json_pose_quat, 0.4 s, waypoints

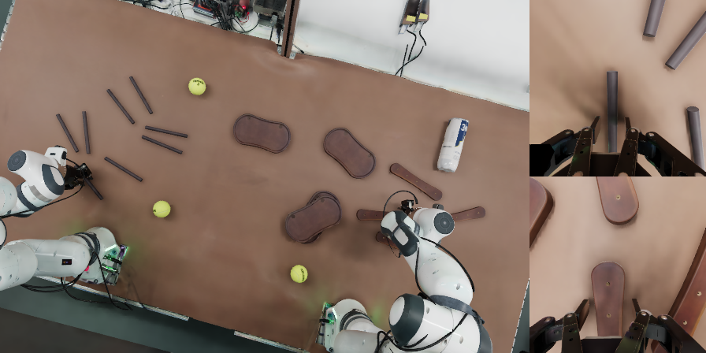R 440 -631 13, 0 0 -100, -97 -24 0, 62. L 228 653 18, -10 -15 -98, 83 -56 0, 36. Camera 367 -64 1436, 6 1 -100, 28 -96 1
{"right": {"position": [0.440, -0.631, 0.013], "rotation": [0.002, 0.787, -0.617, 0.000], "gripper": 0.062}, "left": {"position": [0.228, 0.653, 0.018], "rotation": [0.043, 0.878, 0.469, -0.078], "gripper": 0.036}}

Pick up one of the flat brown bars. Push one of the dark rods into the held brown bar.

{"right": {"position": [0.441, -0.631, 0.016], "rotation": [0.000, 0.786, -0.618, -0.001]}, "left": {"position": [0.228, 0.652, 0.018], "rotation": [0.043, 0.878, 0.470, -0.079]}}
